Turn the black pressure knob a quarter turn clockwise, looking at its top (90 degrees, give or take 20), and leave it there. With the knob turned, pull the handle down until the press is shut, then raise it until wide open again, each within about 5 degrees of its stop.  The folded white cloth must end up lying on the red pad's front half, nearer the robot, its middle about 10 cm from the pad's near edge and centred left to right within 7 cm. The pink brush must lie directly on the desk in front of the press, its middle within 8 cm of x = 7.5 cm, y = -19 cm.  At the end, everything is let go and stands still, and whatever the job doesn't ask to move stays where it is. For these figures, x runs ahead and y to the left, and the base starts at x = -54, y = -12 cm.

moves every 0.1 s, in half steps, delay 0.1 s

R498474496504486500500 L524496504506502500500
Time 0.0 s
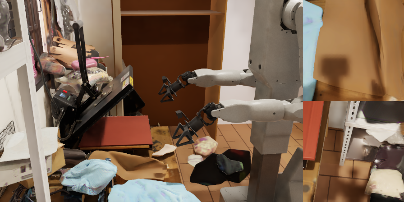C520 R515665703420560503490482598089e666635712 L527669562423563487494513599089e678636581 E500549

R496442494508472505500 L544492508514502499500
R494420504509464507500 L561496509518502497495
R491418509511464507500 L566502503516502497495
R494422505512466505493 L564498505516502497494
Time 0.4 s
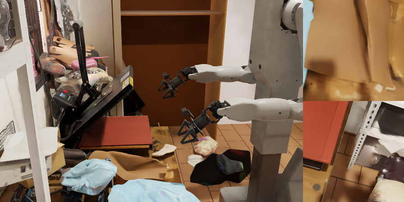C520 R515655702421560487469479593089e665632725 L536666564423564496497503600084e685636581 E500549

R492420497511464507493 L562494507516502497500
R493420493509464507494 L560494505516502497495
R492422495509464507500 L560496507516502497500
R492420499509464507500 L562496507516502497495
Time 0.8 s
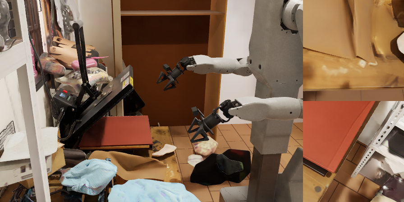C520 R515642700426560471447474581081e659625743 L547664567424565505500491600078e696634581 E500549

R490418499509464507500 L562496507516502499500
R490420495509464507495 L562496507516502499495e559484489
R491420493509464509495 L562496507516502497500e559482487
R487424489509464509494 L562494505516502497495
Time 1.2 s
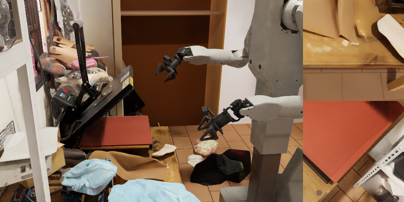C520 R514628699434560455429469563076e651615758 L559663570425564516503479598073e706631580 E500549

R485428489509464507500 L560492501516502497500
R479430486509464507500 L562496507516502497495
R473432490509466507500 L561496509516502497500
R467436485509466507494 L562496507516502497495e560472483
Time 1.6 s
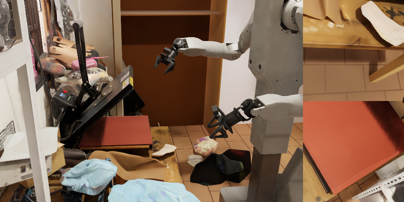C520 R512617696446562443416465542073e640606766 L570661571426563524505469595067e717627578 E500549

R465438481507464509494 L562496507516502497500e560470477
R460442477507464509493 L562496503514504497495
R460448477507468507500 L562494501514502499500
R469460483505478506500 L536498499510500499500
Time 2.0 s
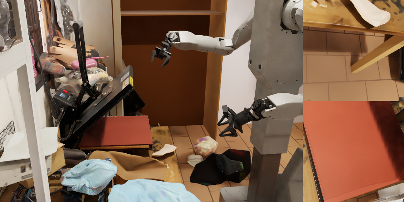C520 R507609691460564434409463518064e627599767 L582659573428561534508459591061e727622575 E500549

R465460481505478506500 L538498503510500499500e537476483
R475474484504484504500 L520496502506500500500e524482476
R470478475504480504500 L536496501508502499500
R478476476502482506500 L526502496
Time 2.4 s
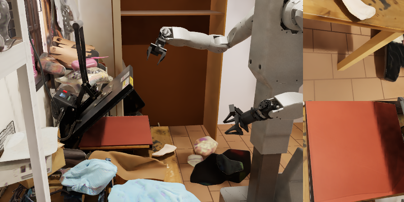C520 R502603689468565431408460505064e617595764 L588658574429559538509454588061e733618573 E500549

R468476475504478504492 L538498501510500499494
R476478478504484504492 L524498500506498498494e524480482
R462474473506478504495 L534494499510498499500e534470477
R459466463504470506500 L526500498506500498500
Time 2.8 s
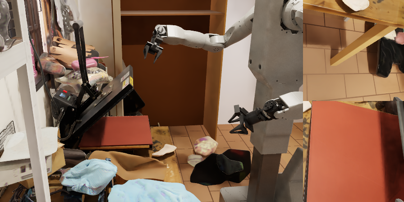C520 R498601686476567429409459493056e608593759 L593657575430557542509448585055e738614571 E500549

R462474471504478504500 L514502497
R456460466504476506500 L500502494
R463464463506470506492 L494498494
R457476466506472504492 L494498494e500496480
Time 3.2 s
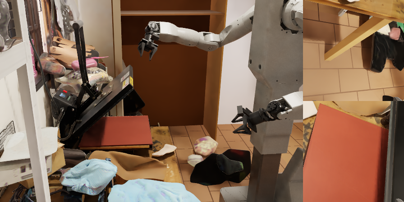C520 R491598682489569429412460475052e597589752 L596657576431557544509446584055e740612568 E500549

R461466463502476506500 L494498494e500494476
R478474472502486504500 L498500496
R481484480502490502500e473468490
R485490485504488502500e474464496
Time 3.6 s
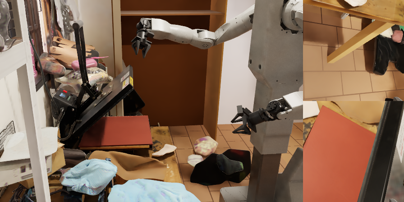C520 R486593675496570428417458464047e588583744 L595657575430557543509447584055e740611566 E500549

R482490495504488502500
R482478495502490504500 Le502492476
R483480487502490506500 Le502490472
R485488483502490504500e481472492
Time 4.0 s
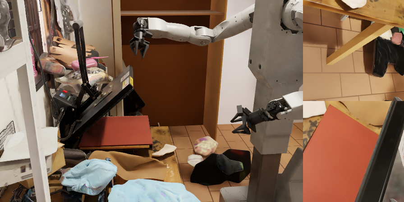C520 R483592676500572430419459458047e584578743 L595656576429556544509446584055e740611565 E500549

R490490479500490502500e478470494 L502502496
R489488489502492502500
R488482497
R494490498 Le501496486
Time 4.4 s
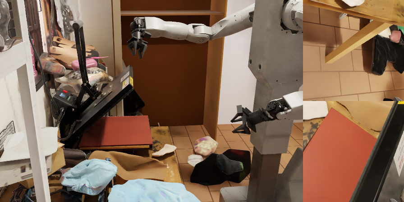C520 R481591673504572431422459453047e581575741 L595657575430556543509447584055e740610563 E500549

R498496494 Le501496488
R500498496
hold
hold
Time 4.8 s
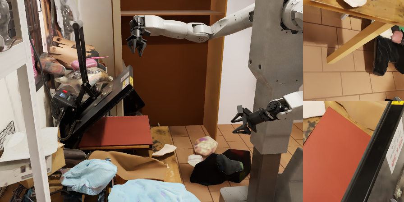C520 R481590673503572431422458453047e580574741 L595657575429557543509447584055e740610562 E500549

B505500500
B510501500
B515501500
B519502500
B520502500
B520503500
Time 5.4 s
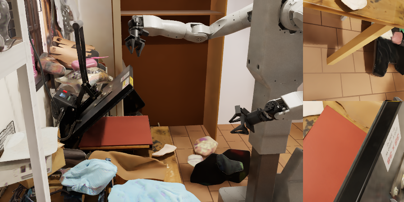C520 R477590673503572431422458453047e577574741 L592657575429557543509447584055e737610562 E500549

B520503500
B520503500
B520503500
B520503500
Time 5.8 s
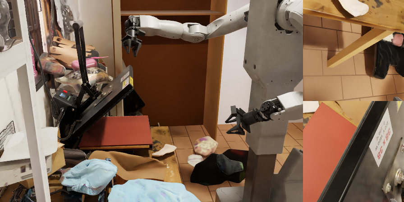C520 R473590672503572431422458453047e572574740 L587657574429557543509447584055e732610561 E500549

B520503500
B520503500
B520503500
B521503500
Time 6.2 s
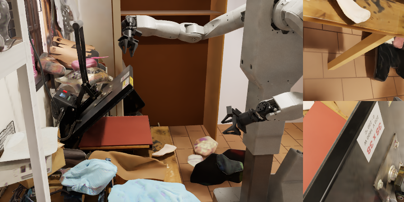C520 R468590671503572431422458453047e568574739 L582657573429557543509447584055e727610560 E500549

B521503500
B521503500
B521503500
B520503500
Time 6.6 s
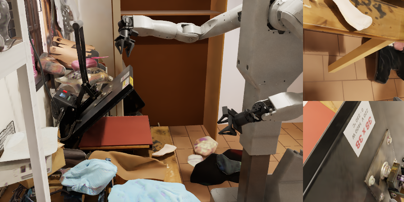C520 R463590670503572431422458453047e563574738 L577657572429557543509447584055e722610559 E500549

B520503500
B520503500
B520503500
B520502500
